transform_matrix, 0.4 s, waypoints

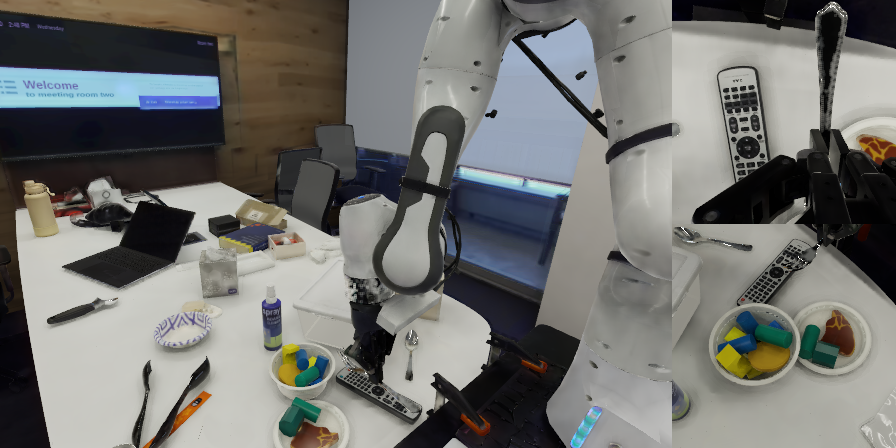R 327 133 143, -17 -1 -99, -7 100 0, 8. Camera -33 559 648, 71 -62 -34, -65 -76 2
matrix: -0.983 -0.068 -0.169 0.327 -0.067 0.998 -0.013 0.133 0.169 -0.002 -0.986 0.143; gripper: 0.008

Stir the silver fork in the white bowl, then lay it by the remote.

matrix: -0.913 -0.274 -0.303 0.369 -0.186 0.939 -0.288 0.129 0.363 -0.206 -0.909 0.161; gripper: 0.000
